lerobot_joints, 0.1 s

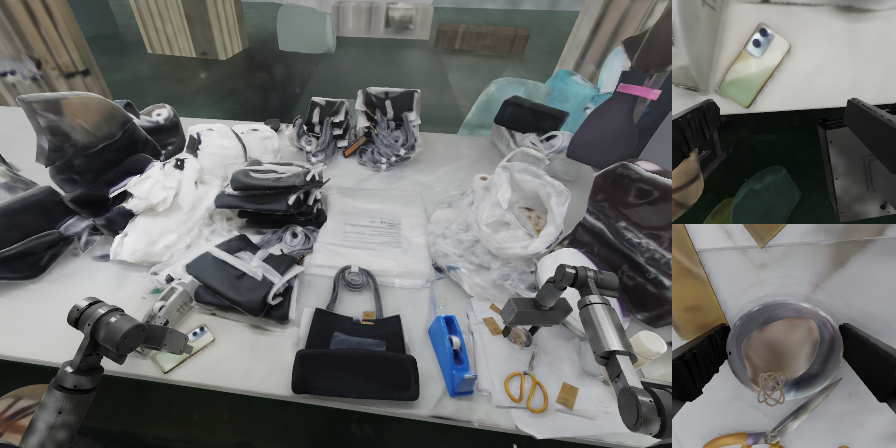R joints 119 -60 -71 -51 8 88 -16, 577 -588 13, 0 1 -100, 2 -100 -1, 77. L joints 80 86 -79 -112 5 109 -14, 450 423 175, 27 -5 -96, -19 -98 0, 96. Torso joints 170. Base. Camera 60 -2 966, 73 0 -68, 0 -100 0
{"right_j1.pos": 119.4, "right_j2.pos": -59.8, "right_j3.pos": -71.4, "right_j4.pos": -51.2, "right_j5.pos": 8.3, "right_j6.pos": 88.0, "right_j7.pos": -15.6, "right_grip.pos": 80, "left_j1.pos": 80.1, "left_j2.pos": 86.0, "left_j3.pos": -78.9, "left_j4.pos": -112.3, "left_j5.pos": 5.4, "left_j6.pos": 109.1, "left_j7.pos": -13.9, "left_grip.pos": 100, "t1.pos": 170.0, "forward.pos": 0.0, "left.pos": 0.0, "turn_left.pos": 0.0}

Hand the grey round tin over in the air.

{"right_j1.pos": 119.2, "right_j2.pos": -59.8, "right_j3.pos": -71.8, "right_j4.pos": -55.7, "right_j5.pos": 8.1, "right_j6.pos": 92.3, "right_j7.pos": -14.8, "right_grip.pos": 70, "left_j1.pos": 80.6, "left_j2.pos": 86.7, "left_j3.pos": -77.0, "left_j4.pos": -111.8, "left_j5.pos": 5.5, "left_j6.pos": 107.0, "left_j7.pos": -13.0, "left_grip.pos": 100, "t1.pos": 170.0, "forward.pos": -0.2, "left.pos": 0.0, "turn_left.pos": 0.0}
